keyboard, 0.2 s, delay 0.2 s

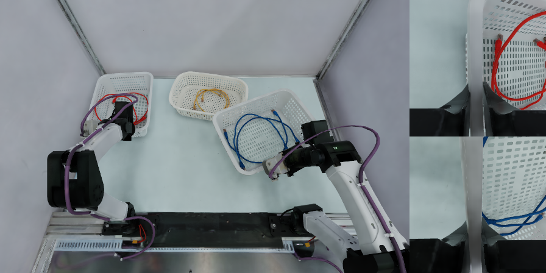R 267 701 327, -39 87 30, -35 -44 83, 9. L -389 762 476, -71 63 32, -3 -48 87, 13. Camera 854, -2 86 51, 100 2 0

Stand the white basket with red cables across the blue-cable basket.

R> a21 r1 s8 q3 x9 L> r26 x13
